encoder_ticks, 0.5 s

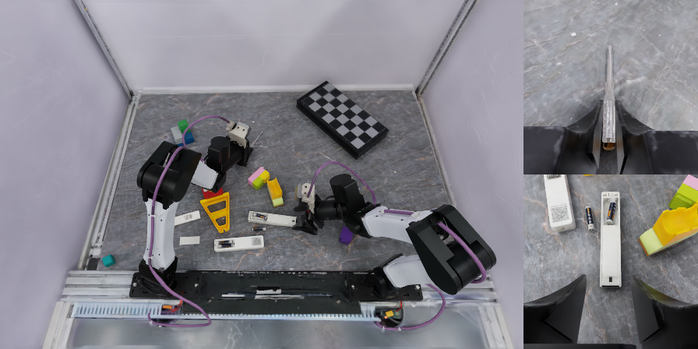R joints 31 80 20 20 -44 -29, 193 -65 54, 11 88 -46, 99 -13 -2, 53. L joints -22 125 52 54 9 2, 471 88 18, 81 -49 -32, -51 -86 3, 13. Camera -161 7 953, 49 3 -87, 1 -100 -3
2398,2957,2276,2273,1542,1716,53,1801,3471,2642,2660,2152,2071,13

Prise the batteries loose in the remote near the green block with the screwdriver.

2398,2955,2279,2269,1541,1717,54,1807,3480,2631,2693,2125,2072,30
